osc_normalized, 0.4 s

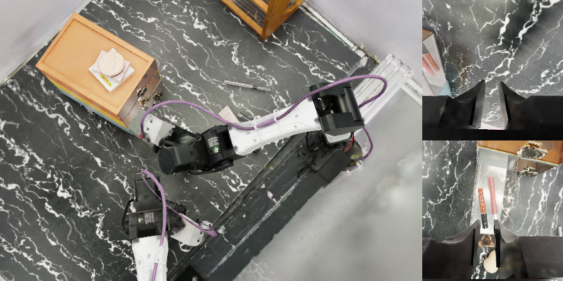R 282 17 115, 71 13 -69, 33 -93 17, 22. L 195 165 90, 2 -17 -98, -44 88 -17, 22. Camera 46 119 1264, 14 -15 -98, -71 -70 0

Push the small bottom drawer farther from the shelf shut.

[-0.281, -0.053, -0.033, 0.061, -0.045, -0.073, 0.53, 0.000, 0.000, 0.000, 0.000, 0.000, 0.000, 0.52]
